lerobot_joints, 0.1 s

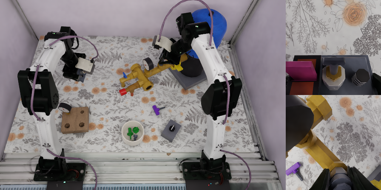R joints 15 121 126 -77 -28 -58, 430 -115 222, 15 52 -84, 97 -24 2, 20. L joints -2 124 110 -70 8 100, 440 262 107, 9 -15 -98, -97 21 -12, 80. Camera -161 4 956, 49 -4 -87, -1 -100 4
{"right_j1.pos": 14.7, "right_j2.pos": 120.7, "right_j3.pos": 125.7, "right_j4.pos": -76.7, "right_j5.pos": -28.2, "right_j6.pos": -58.0, "right_grip.pos": 21, "left_j1.pos": -2.4, "left_j2.pos": 123.9, "left_j3.pos": 110.1, "left_j4.pos": -70.4, "left_j5.pos": 8.4, "left_j6.pos": 99.8, "left_grip.pos": 85}

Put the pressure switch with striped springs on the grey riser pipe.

{"right_j1.pos": 14.8, "right_j2.pos": 120.8, "right_j3.pos": 125.3, "right_j4.pos": -74.5, "right_j5.pos": -27.4, "right_j6.pos": -56.1, "right_grip.pos": 0, "left_j1.pos": -3.8, "left_j2.pos": 119.3, "left_j3.pos": 106.5, "left_j4.pos": -67.6, "left_j5.pos": 14.9, "left_j6.pos": 89.2, "left_grip.pos": 42}
